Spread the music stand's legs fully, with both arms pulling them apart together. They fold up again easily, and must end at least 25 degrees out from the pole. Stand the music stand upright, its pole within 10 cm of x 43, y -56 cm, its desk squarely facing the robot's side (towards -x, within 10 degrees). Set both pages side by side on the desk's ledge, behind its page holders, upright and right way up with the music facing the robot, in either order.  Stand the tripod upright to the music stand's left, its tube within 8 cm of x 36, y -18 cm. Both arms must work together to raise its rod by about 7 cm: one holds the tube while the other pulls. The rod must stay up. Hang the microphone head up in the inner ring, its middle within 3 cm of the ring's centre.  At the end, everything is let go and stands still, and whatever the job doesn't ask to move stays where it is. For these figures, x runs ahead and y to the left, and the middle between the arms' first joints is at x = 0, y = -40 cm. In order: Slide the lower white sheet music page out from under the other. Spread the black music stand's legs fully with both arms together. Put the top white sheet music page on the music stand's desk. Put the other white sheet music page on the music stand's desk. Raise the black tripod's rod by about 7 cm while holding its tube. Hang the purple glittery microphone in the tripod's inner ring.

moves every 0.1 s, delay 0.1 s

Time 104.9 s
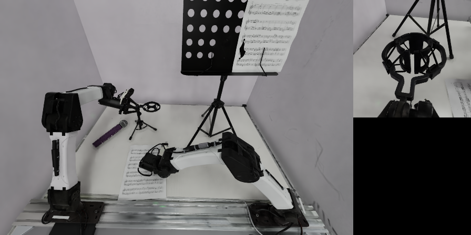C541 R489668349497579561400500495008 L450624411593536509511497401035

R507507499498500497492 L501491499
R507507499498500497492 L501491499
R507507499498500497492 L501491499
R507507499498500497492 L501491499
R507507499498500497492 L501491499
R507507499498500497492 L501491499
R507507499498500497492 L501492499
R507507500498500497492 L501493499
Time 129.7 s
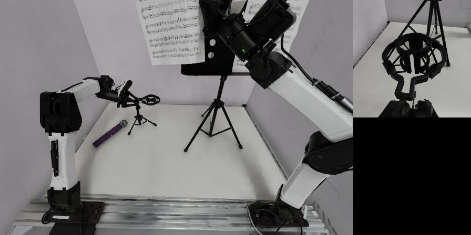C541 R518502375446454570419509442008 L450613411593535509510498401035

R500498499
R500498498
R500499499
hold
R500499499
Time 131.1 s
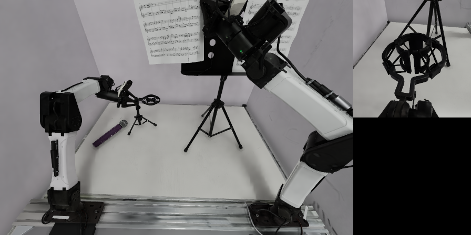C541 R519503382447450569419505441008 L450613411593535509510498401035

R505504524504496504492
R506503523504496504492
R508501520504496504492
R510501516503496503492
R514499510503497502492
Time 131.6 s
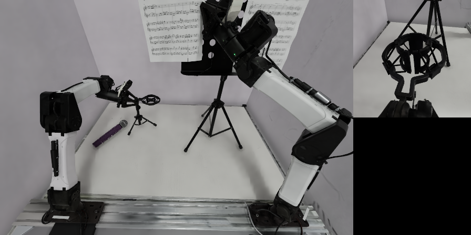C541 R521505390447447566420503440008 L450613411593535509510498401035

R517498504502497501492
R518498501
R521496497
R525491494
R529490494
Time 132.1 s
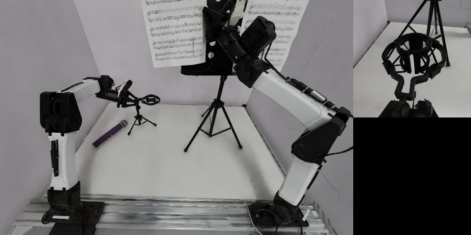C541 R525508393445447564423504437008 L450613411593535509510498401035

R530489494
R529490494502501500492
R523490493
R521490493
R519491493
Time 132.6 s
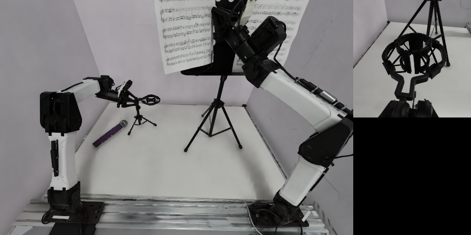C541 R532508394445447564422504437008 L450613411593535509510498401035

R519491494
R519491494
R519491494
R520491494
R518491494
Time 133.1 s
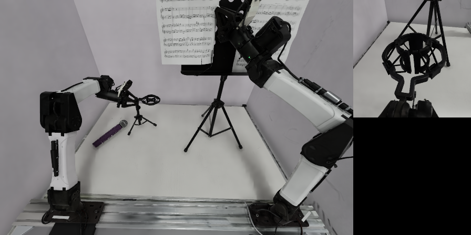C541 R534508394444447564423504436008 L450613411593535509510498401035

R516491494
R513491494
R512491494
R511491494
R512491494
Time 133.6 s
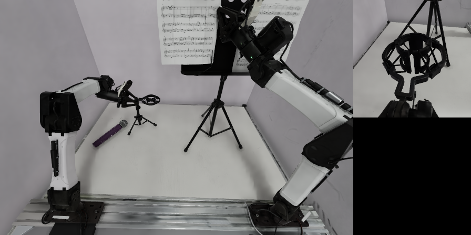C541 R535508394444447564423504436008 L450613411593535509510498401035

R512491494
R511491494
R511491494
R511491493
R511491493
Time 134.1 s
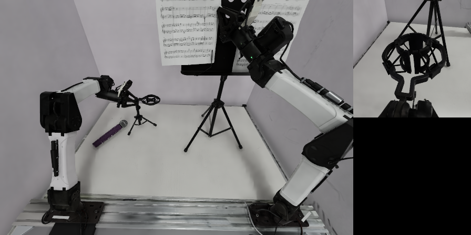C541 R535508394444447564423504436008 L450613411593535509510498401035

R511491494
R512491494
R512491493
R512491493
R511491494
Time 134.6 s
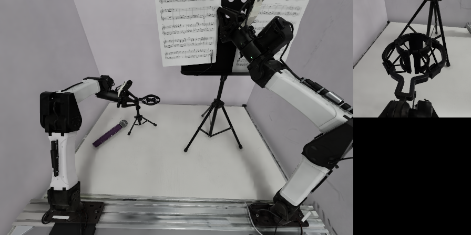C541 R536508394444447564423504436008 L450613411593535509510498401035

R511491494
R511491494
R511491494
R511491494
R511491494
R511491494
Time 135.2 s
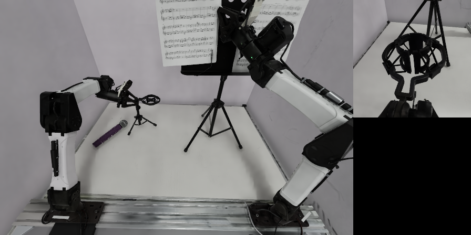C541 R537507394445446564423504436008 L450613411593535509510498401035

R507493495
R502497496
hold
R498503501
R498502501
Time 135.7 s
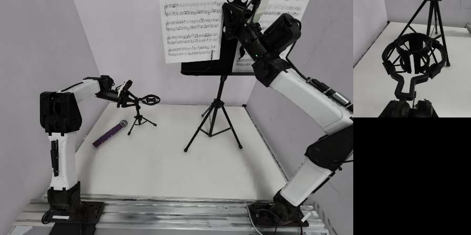C541 R539505392446445563422505437008 L450613411593535509510498401035

R498502501
R502504500499501499492
R506505500498503500492
R511508499497505501492
R516506498497507502492
R520505498497508503492
R522504499497509503492
R523504500497510503492
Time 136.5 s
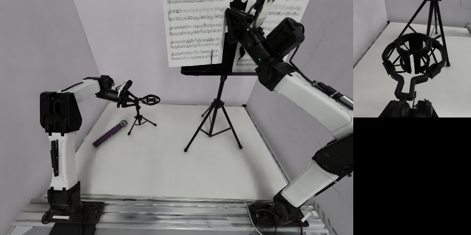C541 R543508391449448568419501441008 L450613411593535509510498401035

R521505501497509503492
R515505502497507503492
R513506503497507502492
R512506503497507502492
R511507503497507501492
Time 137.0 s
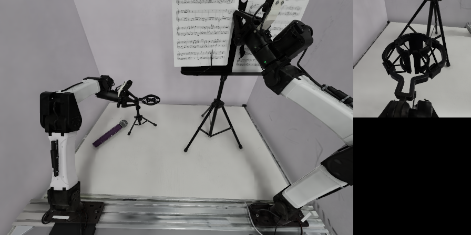C541 R549510390456448574415497448008 L450613411593535509510498401035

R510507502496507501492
R509509502496507501492
R507510503495507500492
R505512504495507499492
R503512505495506499492
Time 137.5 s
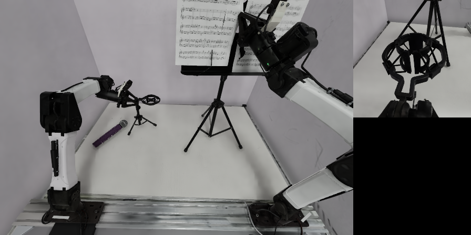C541 R553510389463449577412494453008 L450613411593535509510498401035

R501512506495505498492
R499510506496504498492
R497508504497503498492
R496506503498502498492
R496506502498501498492
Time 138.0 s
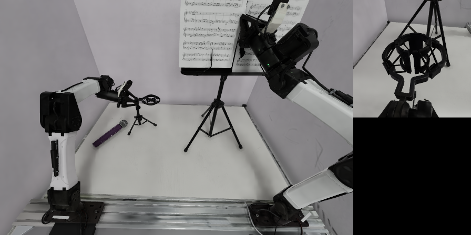C541 R555512390466451580410493457008 L450613411593535509510498401035

R495506502
R495506502
R495506502
R495506502
R495506502
R495505502
R496503501
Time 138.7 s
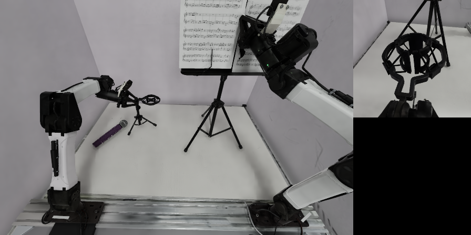C541 R554513390465452581410493457008 L450613411593535509510498401035

R498502501
R499501501
hold
hold
R499501501500500500516
R499500501500500500516
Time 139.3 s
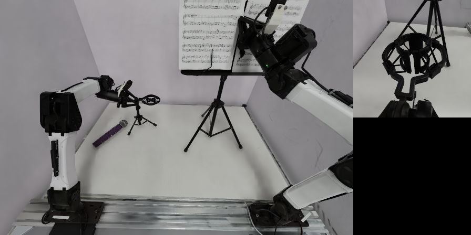C541 R554513390465453581410493458009 L450613411593535509510498401035

R499500501500500500514
hold
hold
hold
R502505493 L500500494501495501490
